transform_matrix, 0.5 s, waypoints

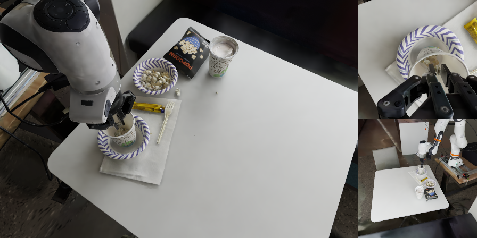R 462 -17 100, 0 0 -100, 44 90 0, 17. Camera 712 -207 653, -17 42 -89, 92 38 1
matrix: -0.896 0.444 -0.003 0.462 0.444 0.896 0.000 -0.017 0.003 -0.001 -1.000 0.100; gripper: 0.017

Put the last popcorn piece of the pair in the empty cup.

gripper: 0.024
